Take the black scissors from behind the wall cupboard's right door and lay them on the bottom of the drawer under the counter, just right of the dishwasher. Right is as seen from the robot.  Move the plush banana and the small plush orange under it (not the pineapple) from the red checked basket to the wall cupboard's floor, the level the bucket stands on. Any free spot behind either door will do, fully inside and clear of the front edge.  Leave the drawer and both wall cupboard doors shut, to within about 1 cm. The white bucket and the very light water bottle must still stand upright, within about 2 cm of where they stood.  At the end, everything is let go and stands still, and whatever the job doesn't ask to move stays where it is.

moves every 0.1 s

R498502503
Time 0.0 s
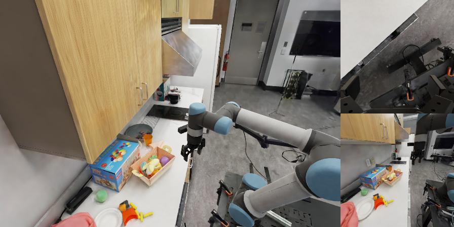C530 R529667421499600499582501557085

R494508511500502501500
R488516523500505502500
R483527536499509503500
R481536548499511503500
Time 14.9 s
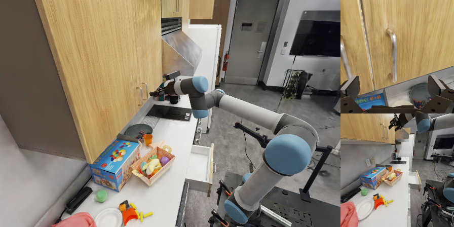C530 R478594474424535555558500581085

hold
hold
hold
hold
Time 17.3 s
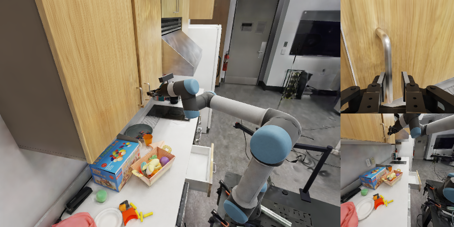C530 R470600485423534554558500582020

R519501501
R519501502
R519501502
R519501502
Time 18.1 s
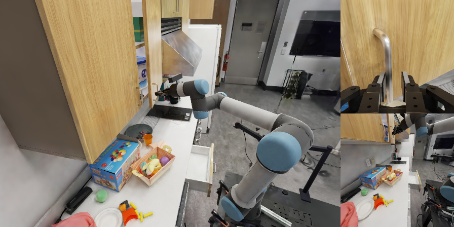C530 R482600484423534554557500582020

R519501504
R519501505
R519501505
R519501505
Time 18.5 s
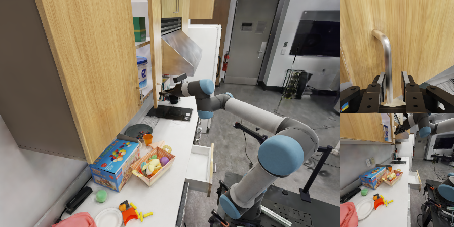C530 R487600484423534554557500582020

R518501504500500499500
R518501505
R518502505
R519502506
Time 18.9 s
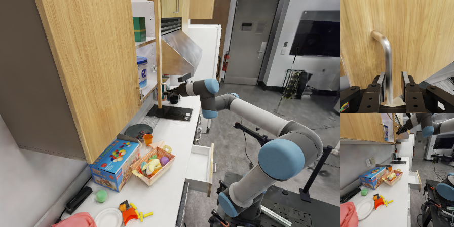C530 R493600485422534553556500583020

R519502506499500500500
R519502506
R518502505
R518502505
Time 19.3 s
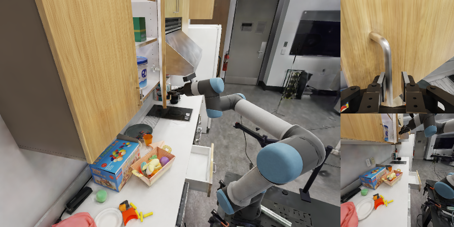C530 R500600486422534552556500583020

R517502505500500500500
R517502505
R517502506500499500500
R517502506
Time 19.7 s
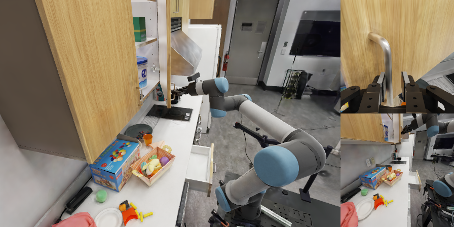C530 R504600487422534552555500583020

R517502507500499500500
R517503506
R517503507500499499500
R517503506
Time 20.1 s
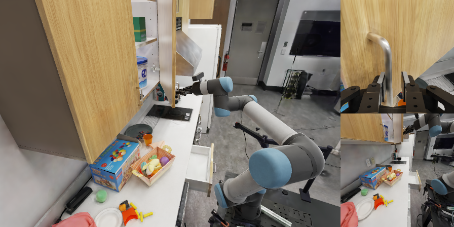C530 R511600489421534551554500584020

R516502506499499500500
R516501506
R516501507499498500500
R517502508
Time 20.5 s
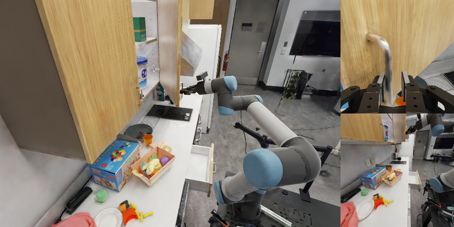C530 R516600491420534549552500585020

R517502508
R516501507500499500500
R516501507
R516501507500498500500
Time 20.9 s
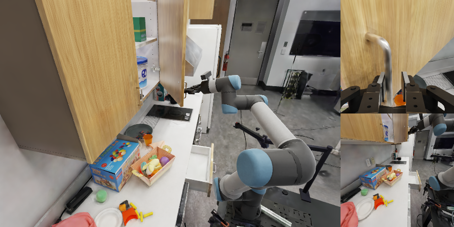C530 R522600493419534548551500586020

R515501507
R515501508500498500500
R515500509
R516500509500498500500
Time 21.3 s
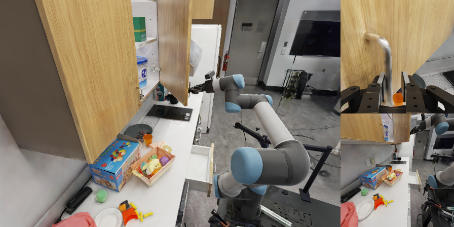C530 R527601496418534546549500587020

R515500509
R515500509500498500500
R515500509
R516499509500498500500
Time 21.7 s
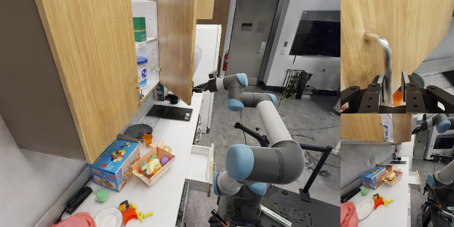C530 R532601499417534544547500588020

R515500509500498500500
R514499510500497500500
R513500510
R514500511500498500500
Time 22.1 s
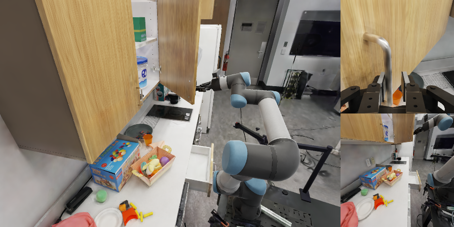C530 R537601502416534541544500590020

R514500511500498500500
R515500512500497500500
R514500511500497500500
R515500511
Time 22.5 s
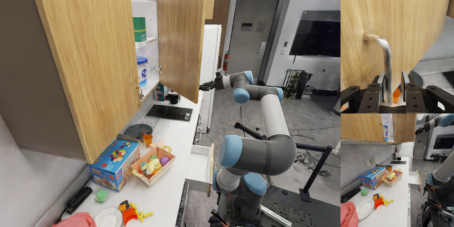C530 R542601505414535538540500591020

R513500510500498500500
R513500511500497500500
R512500512500496500500
R513500513500497500500
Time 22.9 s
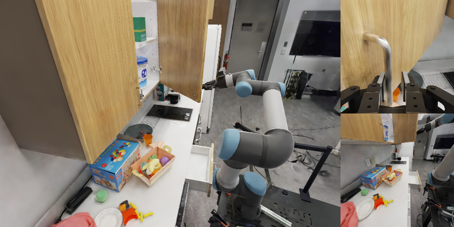C530 R546601509413535534537500593020

R513500513500497500500
R514500513
R514500513500497501500
R513500513500497501500
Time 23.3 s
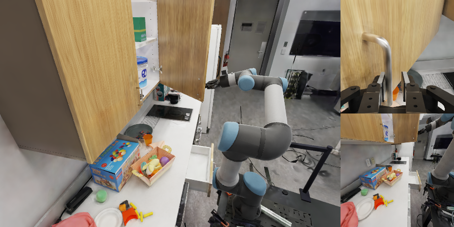C530 R550601513411534531533500594020

R512500512500497500500
R512500512500497500500
R512500513500497500500
R512500514500496500500
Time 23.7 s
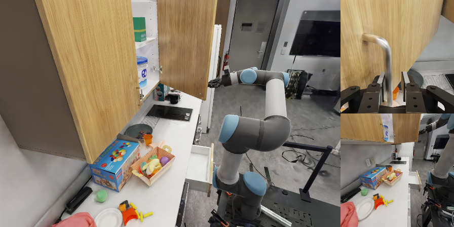C530 R554601517410534527529500596020

R512500514500496500500
R512501514500496500500
R512501514500496500500
R512501514500496500500
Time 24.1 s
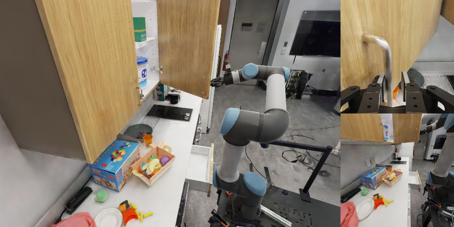C530 R558601521409534522524500597020

R511500513500497500500
R513499506
R515497500
R517495496
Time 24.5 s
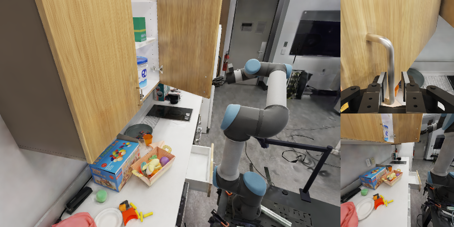C530 R562600523408534520522500598020

R517495496
R514496497
R511497493500501499500
R509498490499503499500
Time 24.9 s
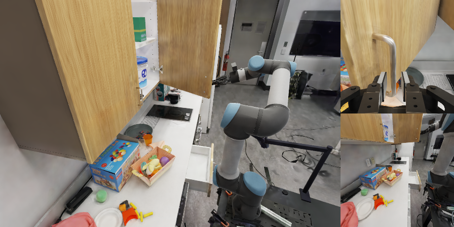C530 R567598521409535521522500597020

R510498486499504498500
R510498486499505499500
R510498486499504498500
R509499486499504499500
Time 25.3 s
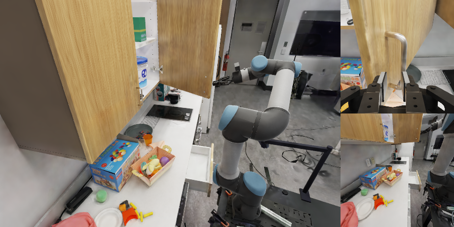C530 R570597516410537525527500596020

R505500486499505498500
R502501484499506498500
R500501483499506497500
R500502483499506498500
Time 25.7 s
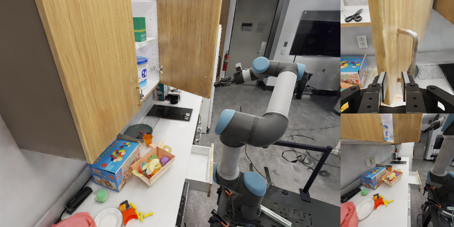C530 R570597510413539531533500594020

R500502484499506498500
R500503484499507498500
R500501489499505498500
R499499489499506498500
